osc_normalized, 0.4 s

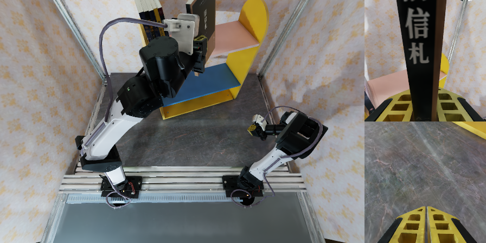R 274 -386 52, 33 66 -68, 89 -46 -1, 0. L 295 -46 586, 89 -45 6, -45 -88 15, 12. Camera -112 1 854, 48 0 -87, -1 -100 0

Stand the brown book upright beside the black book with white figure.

[0.000, 0.000, 0.000, 0.000, 0.000, 0.000, 1.00, -0.001, -0.008, -0.003, 0.001, 0.006, -0.013, 1.00]
